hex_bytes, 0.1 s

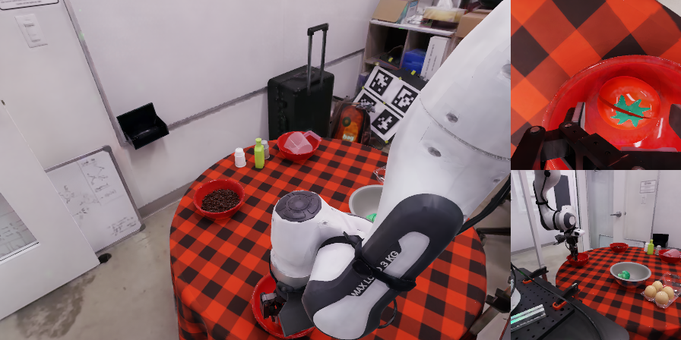R 49 664 332, 1 100 2, -97 1 -26, 76. Camera 709, -3 62 79, 100 5 0

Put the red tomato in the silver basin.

8017FC82580080280C128
